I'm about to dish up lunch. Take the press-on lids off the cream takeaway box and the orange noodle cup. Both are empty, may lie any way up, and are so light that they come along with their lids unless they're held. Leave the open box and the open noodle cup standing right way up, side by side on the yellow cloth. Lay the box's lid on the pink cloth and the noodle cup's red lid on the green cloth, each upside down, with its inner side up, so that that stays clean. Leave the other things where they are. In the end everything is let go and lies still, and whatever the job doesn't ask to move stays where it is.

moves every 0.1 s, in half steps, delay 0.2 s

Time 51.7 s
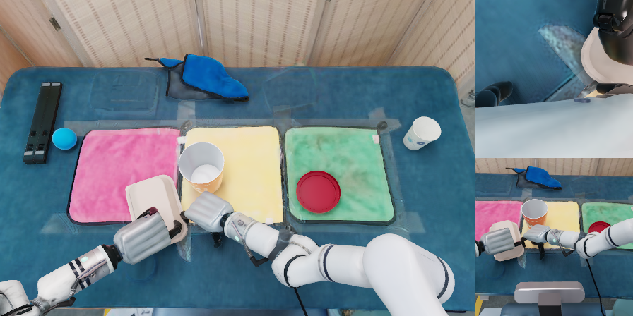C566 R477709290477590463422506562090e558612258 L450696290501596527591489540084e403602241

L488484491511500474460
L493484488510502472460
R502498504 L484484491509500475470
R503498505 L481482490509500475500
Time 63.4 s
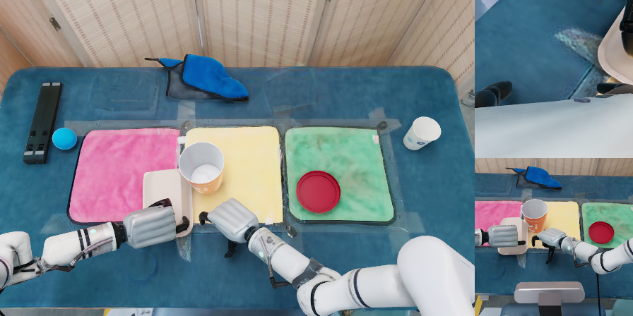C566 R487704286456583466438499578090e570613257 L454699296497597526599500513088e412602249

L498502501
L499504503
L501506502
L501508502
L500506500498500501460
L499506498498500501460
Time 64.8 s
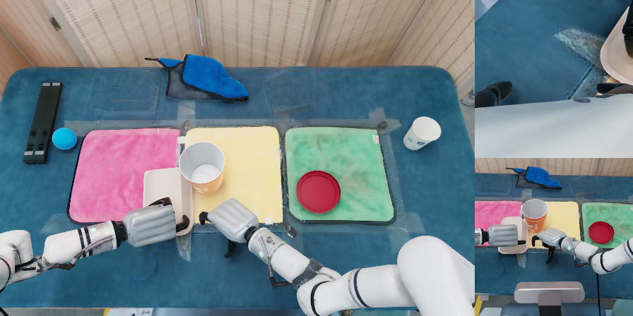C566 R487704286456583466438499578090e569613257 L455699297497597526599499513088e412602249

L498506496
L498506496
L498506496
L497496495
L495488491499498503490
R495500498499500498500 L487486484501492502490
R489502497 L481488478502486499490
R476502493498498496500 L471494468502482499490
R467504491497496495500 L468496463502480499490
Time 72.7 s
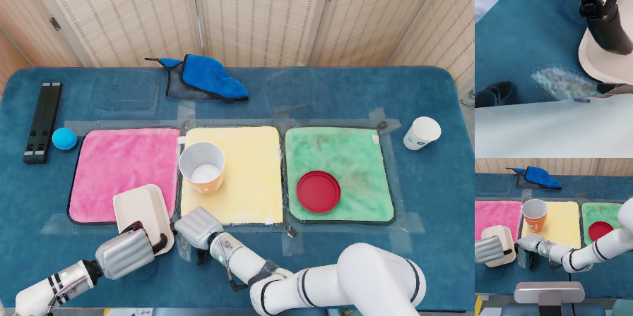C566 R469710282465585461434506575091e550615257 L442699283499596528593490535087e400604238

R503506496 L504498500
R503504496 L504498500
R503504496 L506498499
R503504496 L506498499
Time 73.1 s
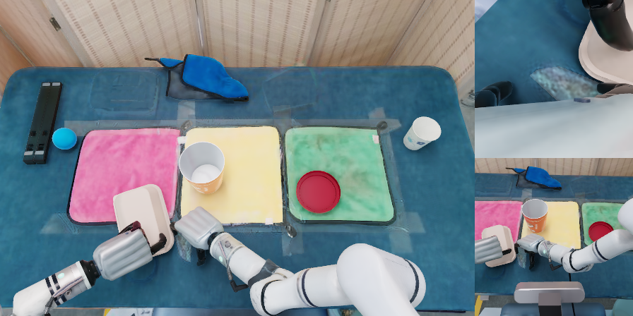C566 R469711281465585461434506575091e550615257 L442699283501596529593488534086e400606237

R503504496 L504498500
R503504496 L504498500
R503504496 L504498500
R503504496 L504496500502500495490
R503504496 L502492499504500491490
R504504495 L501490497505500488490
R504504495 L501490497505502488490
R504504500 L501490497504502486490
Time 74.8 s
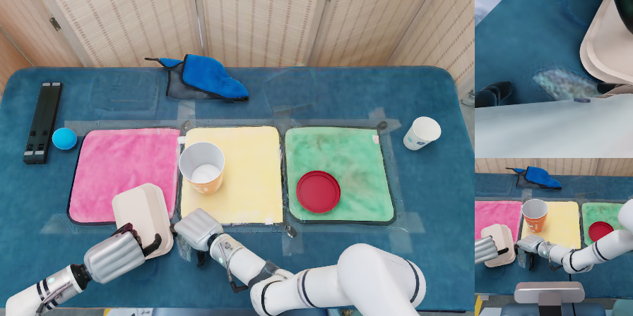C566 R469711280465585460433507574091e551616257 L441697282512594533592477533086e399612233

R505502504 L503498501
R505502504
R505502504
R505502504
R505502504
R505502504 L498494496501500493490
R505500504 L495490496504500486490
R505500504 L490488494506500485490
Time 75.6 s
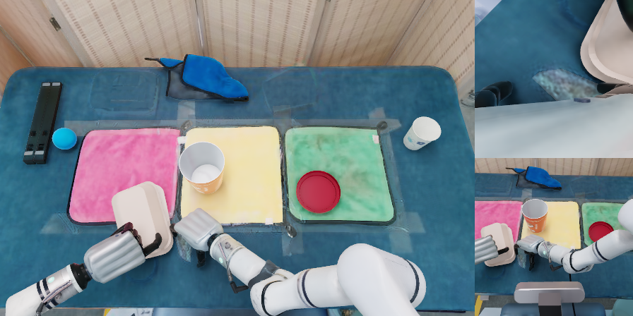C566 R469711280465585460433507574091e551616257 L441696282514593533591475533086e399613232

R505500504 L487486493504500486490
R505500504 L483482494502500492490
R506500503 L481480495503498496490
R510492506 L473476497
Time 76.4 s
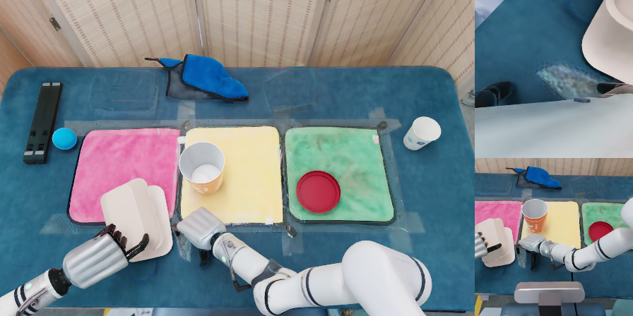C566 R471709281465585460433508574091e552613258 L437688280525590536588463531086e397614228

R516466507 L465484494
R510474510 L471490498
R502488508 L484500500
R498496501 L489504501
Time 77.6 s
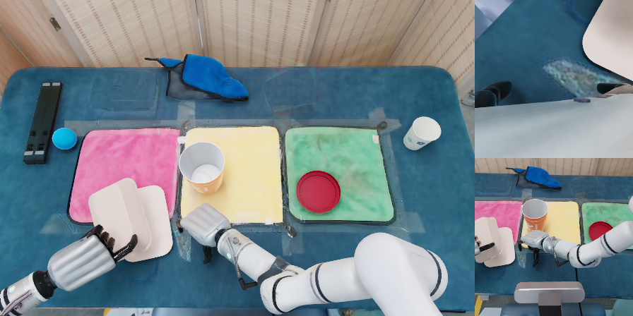C566 R473705282465585460434507574091e555610259 L432685279524590536588464531085e395612228

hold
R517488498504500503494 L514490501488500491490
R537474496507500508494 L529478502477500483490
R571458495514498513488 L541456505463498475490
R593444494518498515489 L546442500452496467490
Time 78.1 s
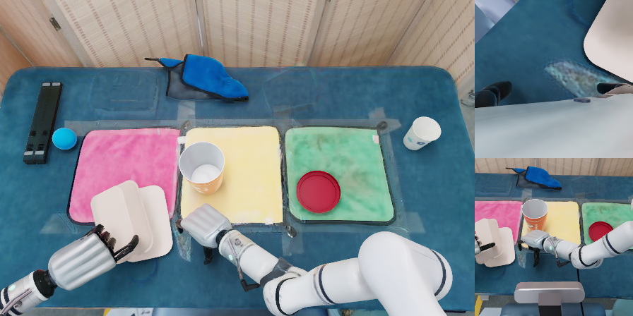C566 R476702281463585462433504574090e561609259 L435683279530591528585462535085e395608230

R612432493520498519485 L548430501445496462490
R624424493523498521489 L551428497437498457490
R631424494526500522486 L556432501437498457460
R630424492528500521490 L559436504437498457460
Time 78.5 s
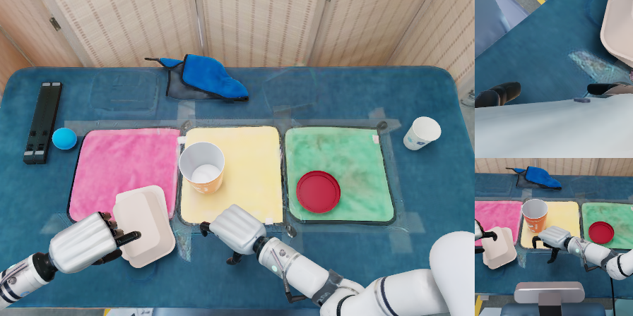C566 R495688278451583473431483571067e581606254 L445670277556582489571458556042e396599235

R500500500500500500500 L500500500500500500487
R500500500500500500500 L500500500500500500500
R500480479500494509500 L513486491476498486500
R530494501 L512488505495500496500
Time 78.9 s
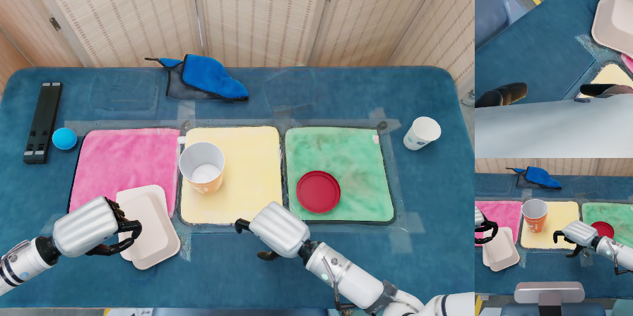C566 R504680277444580478432472568057e595604248 L450665276568568473564462567000e398595238

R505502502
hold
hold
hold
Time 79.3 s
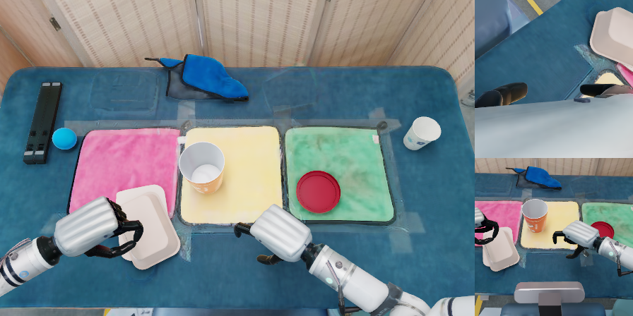C566 R507679277444580480433471568057e596604247 L452663277569566471563463568000e399594239

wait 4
L492512518507500508517
L484526534511498517517
L473536558523496538540
L465542574532496553537
L461540579537500567540
L462542576537502575540
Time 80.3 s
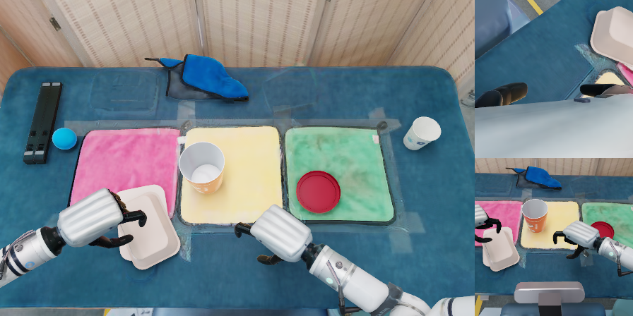C566 R508679277444580480433471568057e596604247 L445672290544589489574471561046e402589242

L468542570534506575537
L472548561528510571522
L479554541520510557509
L488558527516508546500
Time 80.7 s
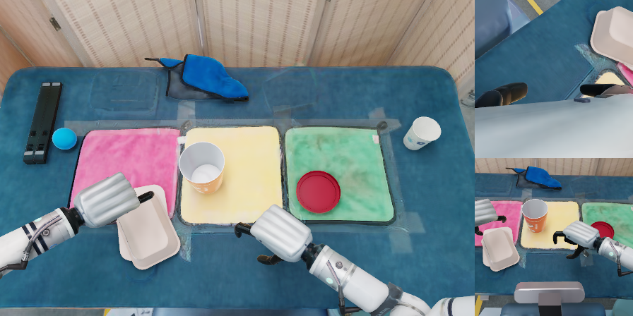C566 R508679277444580480433471568057e596604247 L439680303496599511585497553087e407582246

L495550512508506527500
L502536504502502512500
L500516504501500506500
L503506501
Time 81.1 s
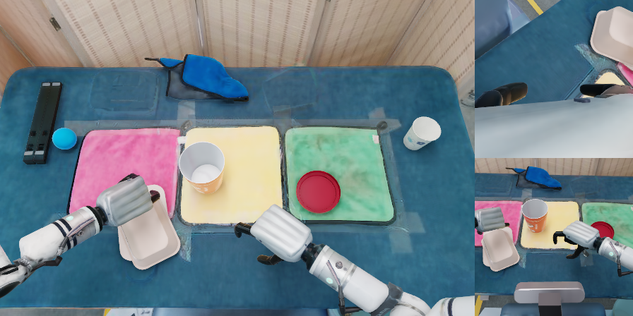C566 R508679277444580480433471568057e596604247 L437690306474594521586513549087e411583249

hold
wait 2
L503510501
L502522499
L499528498
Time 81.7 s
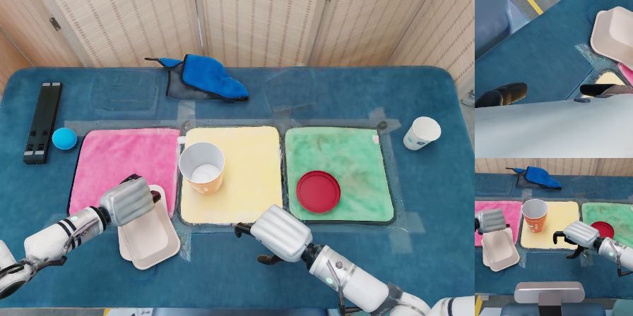C566 R508679277444580480433471568057e596604247 L437691307474594520586514549087e412585250

L497526499
L500520500
L496510497
L491502496
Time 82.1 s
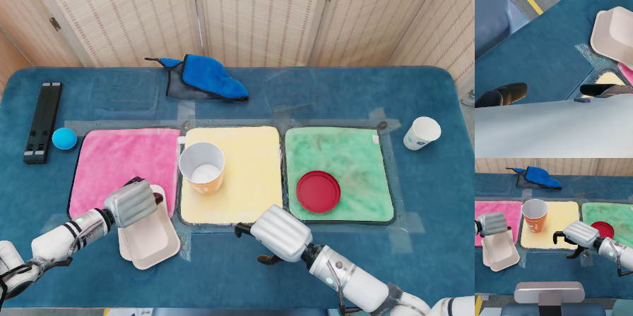C566 R508679277444580480433471568057e596604247 L437696306474594520586514549087e412589250

L488500495
L485502494
L489504497505500493500
L492508498508502486500
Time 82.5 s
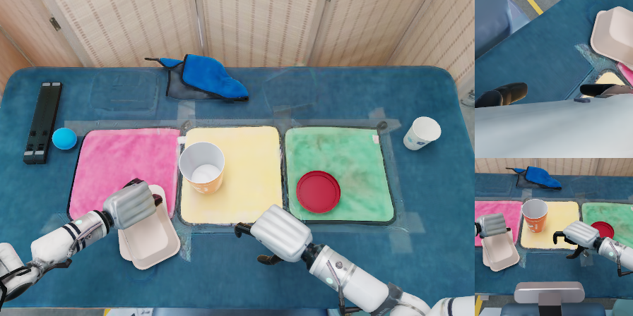C566 R508679277444580480433471568057e596604247 L436696306474595520586514549087e410591249

L497512495509502484500
L500510496509502484500
L500506496504500491500
L501508490
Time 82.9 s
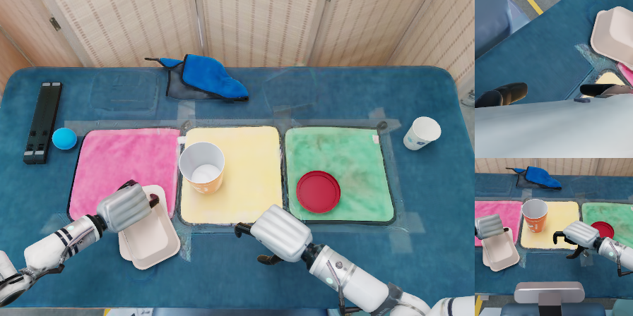C566 R508679277444580480433471568057e596604247 L435697307484595527587501549087e408597247

L501510490
L500510491
L500508491
L500508491
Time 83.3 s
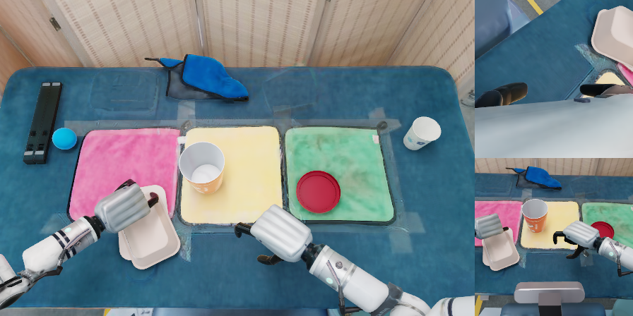C566 R508679277444580480433471568057e596604247 L435697307485595528587499549087e407599246

L500508491
L500510491
L497510490
L493510488
L495512487
L496516489
L497514490
L495506496
L497504495
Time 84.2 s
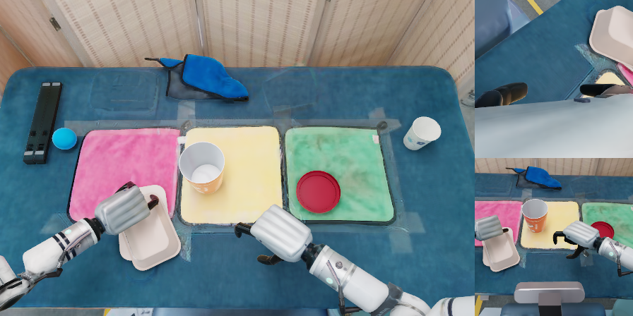C566 R508679277444580480433471568057e596604247 L435698306485595527587500549088e407600246

L497504495
L497504495
L497504495
L497504495
L498504496
L499504498
L499502498
hold
L498506496
L500508496
L499510494
L501512493
L501512493497500499460
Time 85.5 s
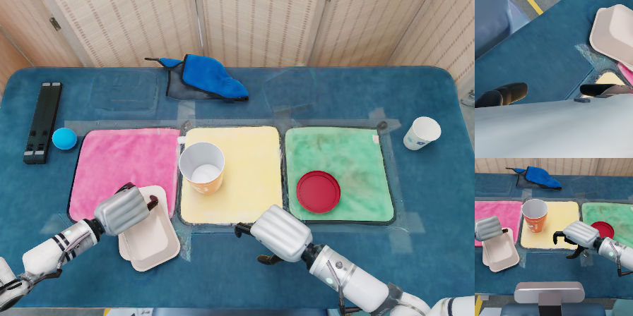C566 R508679277444580480433471568057e596604247 L434699305485595528587499549088e407601245

L501510493497500499460
L501510493498500501460
L501510493498500501460
L501510493497500499460
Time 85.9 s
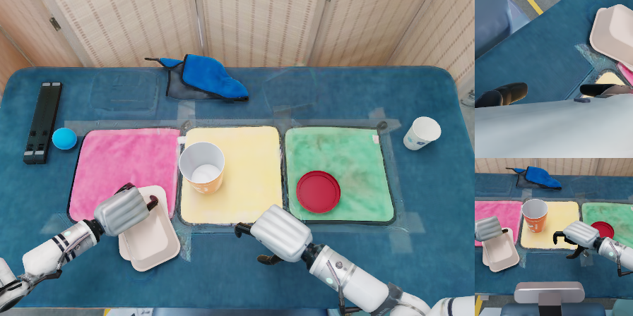C566 R508679277444580480433471568057e596604247 L434699305486595528587499549088e407601245

L501510493
L501510493
L501510493
L501510493
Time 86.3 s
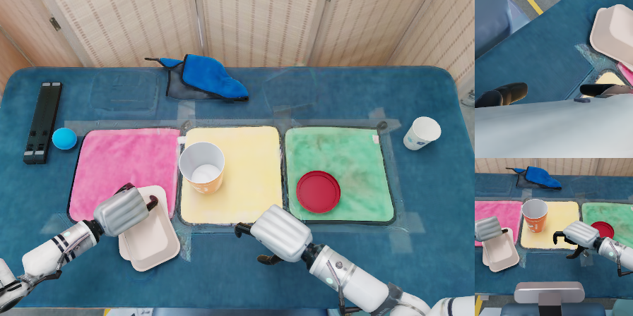C566 R508679277444580480433471568057e596604247 L434699305486595528587498549088e406601245

L501510493
L501510493
L501510493
L501510493
L503504496
L503496501
L503484501
L501472502
L502460508
L504452511
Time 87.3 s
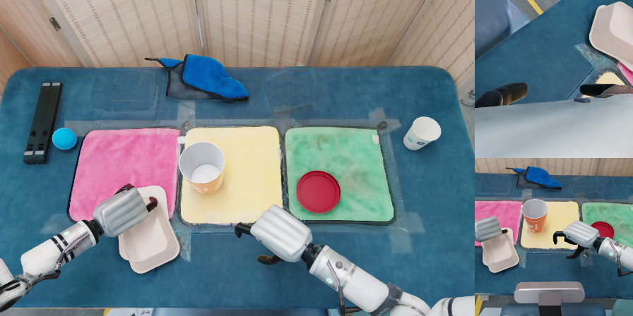C566 R508679277444580480433471568057e596604247 L434696304485596525587500549088e406598246

L506468511
L504484511
L504492507
L505490509
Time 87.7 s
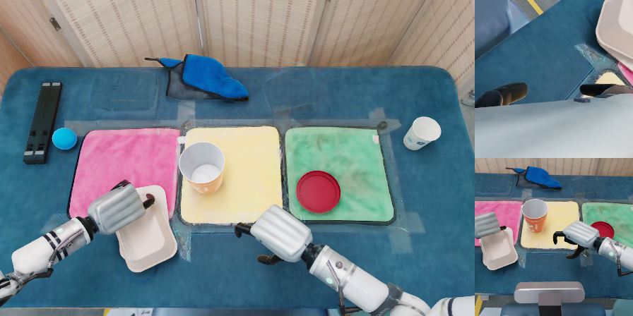C566 R508679277444580480433471568057e596604247 L434693304485596526587500549088e406593246

L505490509
L507490508
L504494507
L503496505
L502496504
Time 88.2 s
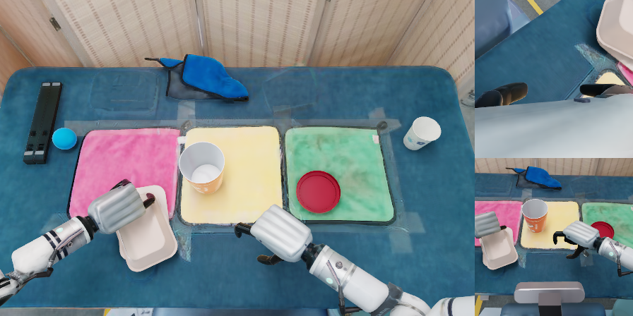C566 R508679277444580480433471568057e596604247 L434692305486595526587500549088e406593246

hold
hold
hold
hold
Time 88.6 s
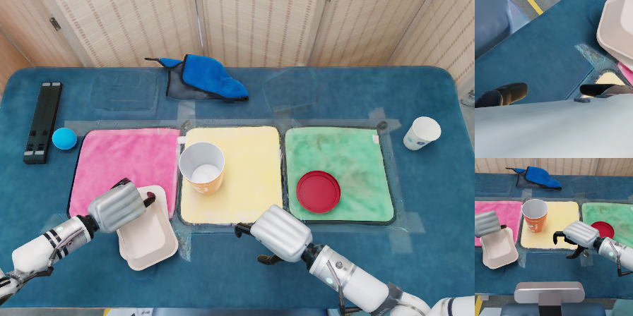C566 R508679277444580480433471568057e596603247 L434691305486595527587499549088e406593246

R489488509489502509485 L510486506501494493490
R479476516477504517485 L520470512500488484490
R473460531467506527495 L527458519501478465490
R473450533457508533500 L530452522501472452490
R475448534450508537500 L531452519501470440490
R476448531442510544500 L532452521503470430490
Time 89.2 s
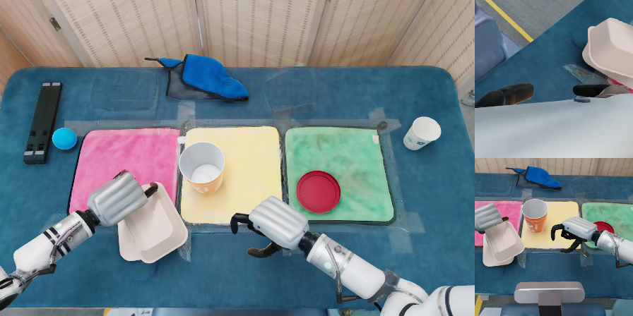C566 R502672281428559464442478579042e594601249 L440683309504596526577480560088e404595244

R481460531442510544500 L528454521505474431490
R481470527441510542500 L527456519507478434490
R479484521441508542500 L528458517507484446490
R478494519439508543500 L525462516505490456490
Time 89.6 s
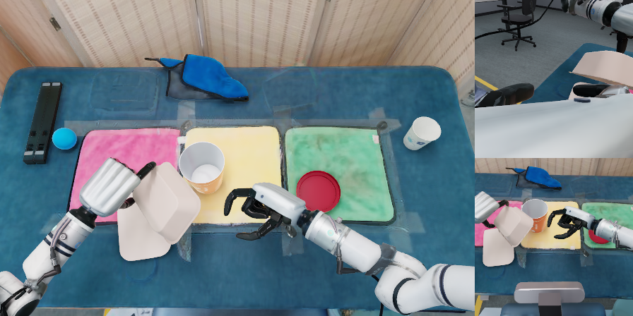C566 R498662287412510454454500589042e591602251 L447673314545583533546447571088e402605240

R478508514439508543500 L519470514505494472490
R475516512439508543500 L513480511503496485490
R472520507439508543500 L506490503501498493490
R469520506440508540500 L503496501
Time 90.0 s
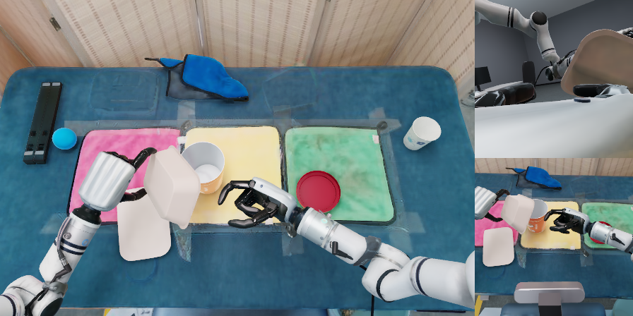C566 R494662292414460468456527585042e585611252 L451666316561570538529436571088e404612239

R469510501449506532500
R468502500460506527500
R473492501472504520500
R478486501482502512500
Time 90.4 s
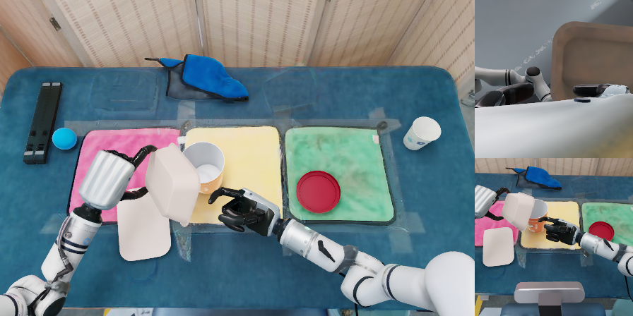C566 R489664293427432494451547573042e580619251 L452666317561569538528435571088e404612239

R487488501492502507500
R496494500
hold
hold
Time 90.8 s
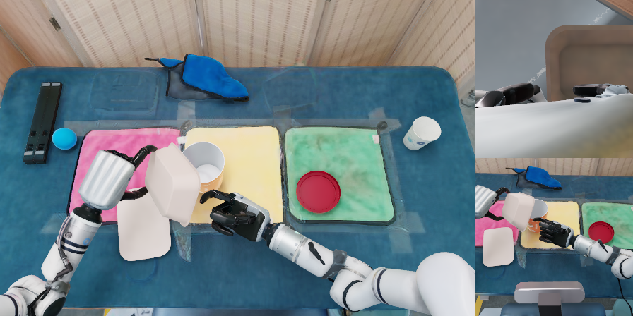C566 R486662293431428500449549570042e578620251 L452666317561569538528435571088e404612239

hold
R493490499499502498500
R486482499498502496500
R483478498496504497500
R483478498497504495500
R481476499
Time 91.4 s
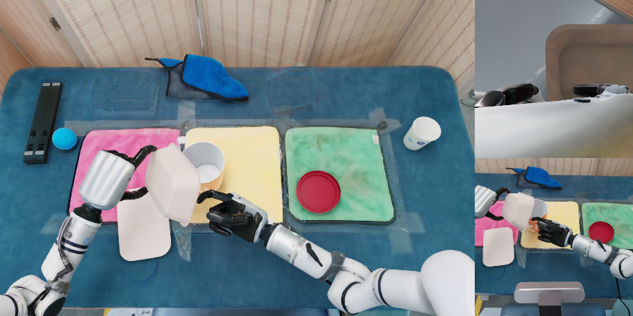C566 R483660293429429502451551571042e579618252 L452666317561569538528436571088e404612239

R480476502
R478476501
R478478501
R480480502
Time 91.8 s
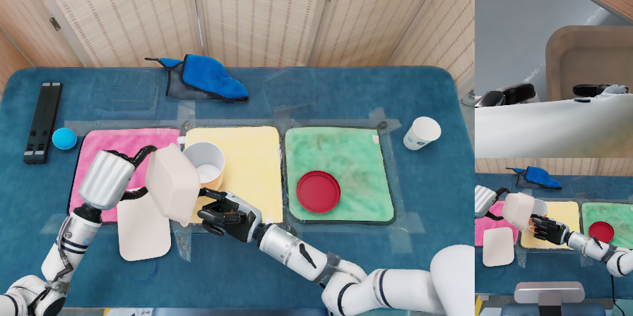C566 R480655293428430504453553571042e579615253 L452666317561569538528436571088e404612239

R484484500
R484486500
R485486502
R491490500500500500460
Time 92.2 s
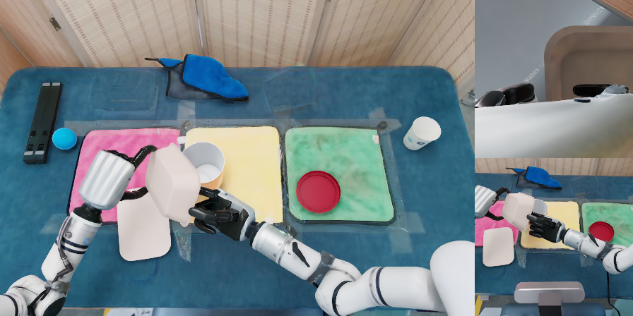C566 R476652293428430504453553571042e578613254 L452666317561569538528436571088e404612239

R497496499500500500460
R499498498500500500493
hold
hold
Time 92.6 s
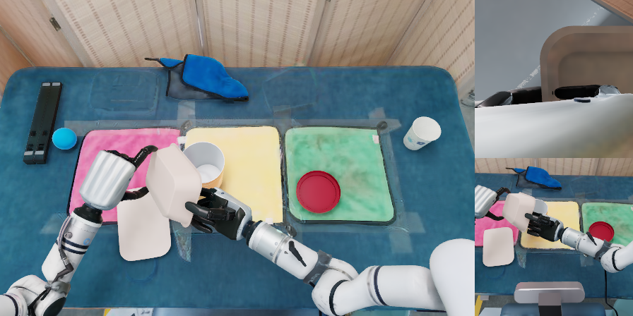C566 R475651293428430504453553571002e578613254 L452666316561569538528435571088e404612239

hold
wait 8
R496500502 L498502501500500500514
R495502503 L498502501500500500511
R496502502 L497502499500500500508
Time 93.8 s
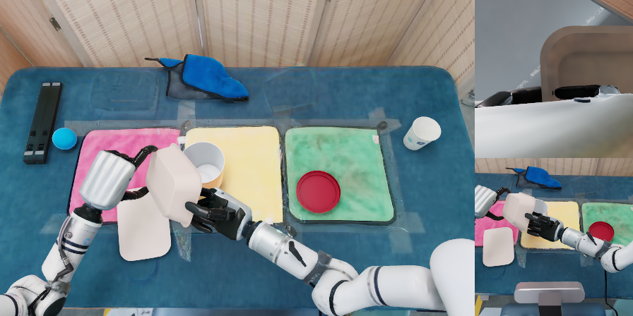C566 R475651293428430504453553571002e578613254 L452666316562569538528435571088e404612239

hold
L483488494
L462474489
R516476496510502490500 L440462478501504513495
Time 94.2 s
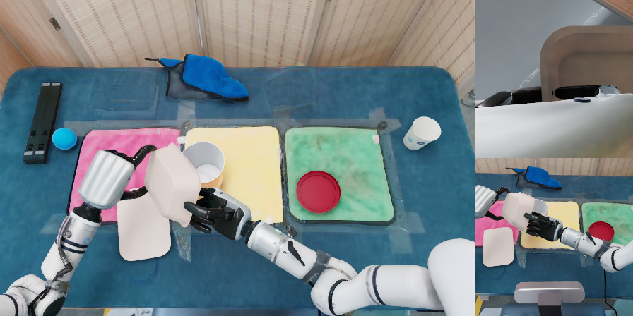C566 R475651293428430504453552571002e578612255 L451665316562569538528436571089e402609238

R533450489521506479500 L432460464500510525495
R555440500530510467500 L448496426501522547484
R566448507538514454500 L471536390501534568485
R572474527543514442500 L498566376501540568484
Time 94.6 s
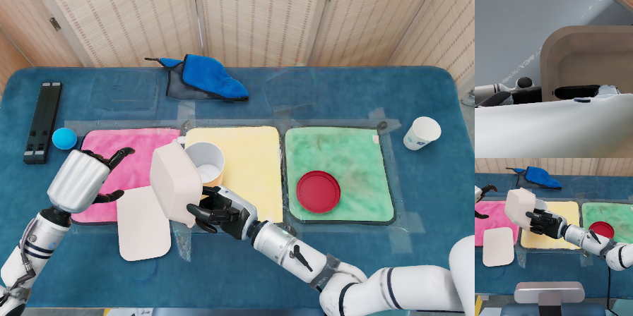C566 R480644291418442495462547580002e582602255 L438660309549580535545442568080e397599236

R572496540545512436500 L510576382504542562489
R575520550544510430500 L522592387505544554491
R573534549540508428500 L526598394505544550495
R569552546536508425500 L528606409506544545500
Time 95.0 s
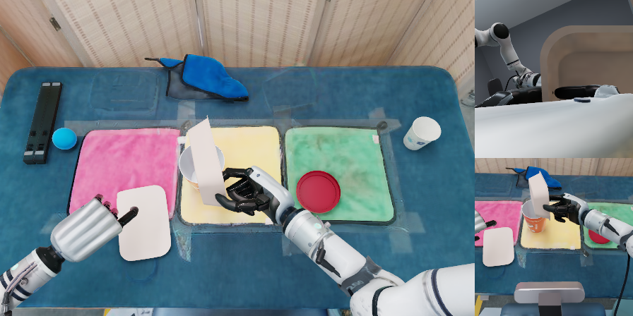C566 R494644297401489490487529595002e582583256 L439676285515594530584472546061e396592236

R561564544534506424500 L525610422506544540500
R557574525525504422500 L516598455505532529500
R554580511523502421500 L510584481502522517500
R545596507517500422500 L504560500502512508500
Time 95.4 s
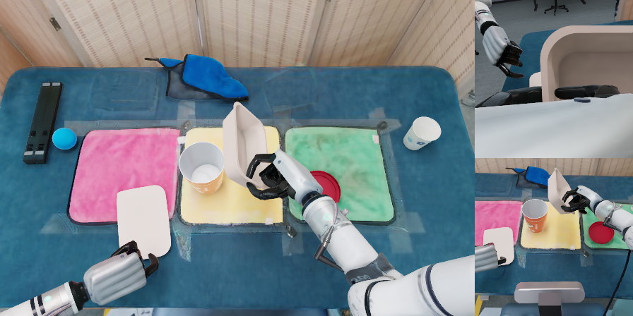C566 R509658305412547498502507600002e570575258 L443697270496594533598497519059e398600238

R539610508511500425500 L503544501
R519618505505498431500 L502522499
R505622504503498435500 L504506498
R488612500502498453500
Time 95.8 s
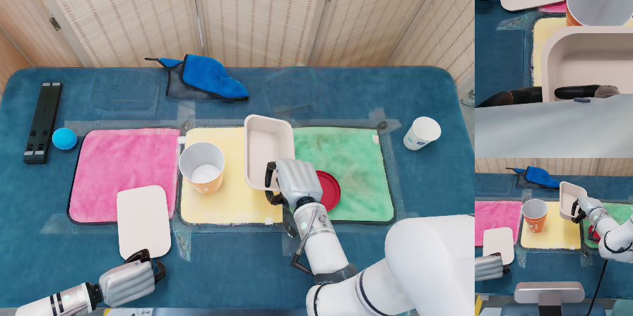C566 R518682308456590505502495600002e547584259 L443707270495594534599501514059e401607238

R478602494499498469500
R482582492498500485500
R484564493
R497538495
